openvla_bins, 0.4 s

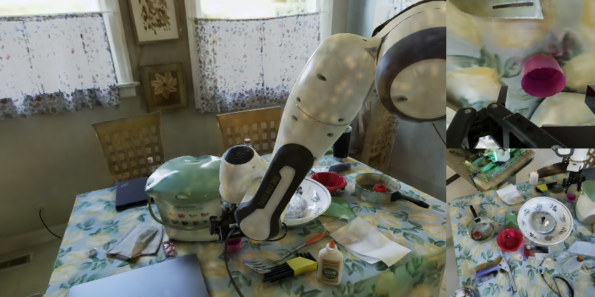R 32 266 858, -1 74 68, -97 15 -18, 84. Camera 629, -7 -93 -37

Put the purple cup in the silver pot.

124 138 140 128 128 128 244
